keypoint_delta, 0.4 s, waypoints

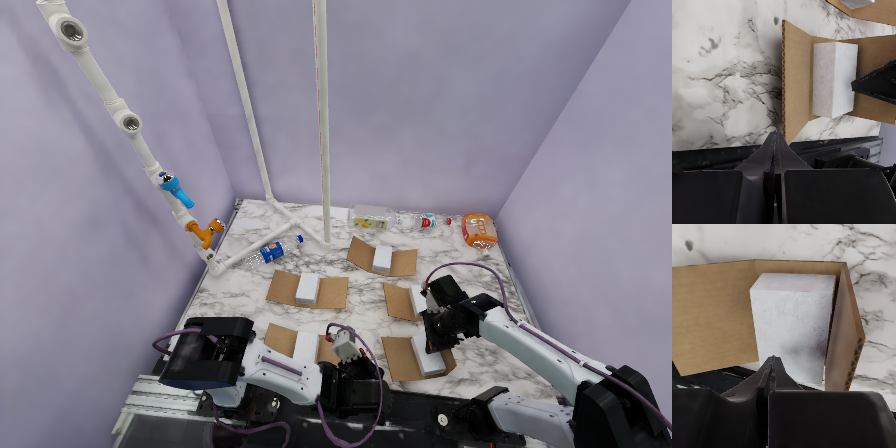R 270 783 269, -19 97 17, 98 17 13, 0. L 126 784 212, 48 58 66, 71 -70 10, 0. Camera 851, 1 73 69, 100 -2 0

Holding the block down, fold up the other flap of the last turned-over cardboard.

R501511502498500500498501500 L504514501501501499501501499
